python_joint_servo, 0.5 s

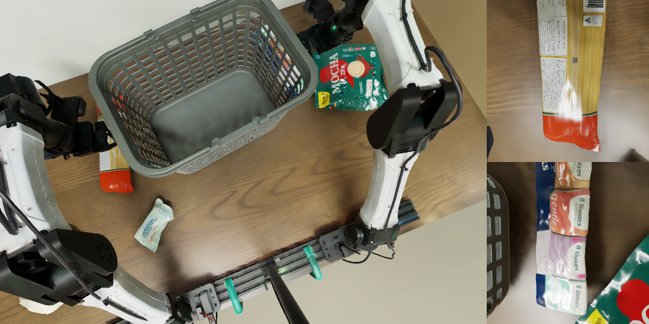R joints -12 134 131 -75 -17 -20, 499 -309 156, 25 23 -94, 19 -96 -18, 104. L joints 7 127 120 -75 3 21, 458 302 145, 13 -2 -99, -22 -97 -1, 105. Camera 157 25 776, 19 -9 -98, -36 -93 1
right.servo_j([-0.209, 2.341, 2.290, -1.308, -0.291, -0.353])
right.gripper.move(0.104)
left.servo_j([0.127, 2.213, 2.087, -1.317, 0.045, 0.364])
left.gripper.move(0.105)

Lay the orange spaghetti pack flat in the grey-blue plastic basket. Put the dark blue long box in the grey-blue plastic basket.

right.servo_j([-0.178, 2.464, 2.437, -1.380, -0.267, -0.327])
right.gripper.move(0.105)
left.servo_j([0.095, 2.329, 2.231, -1.378, 0.006, 0.320])
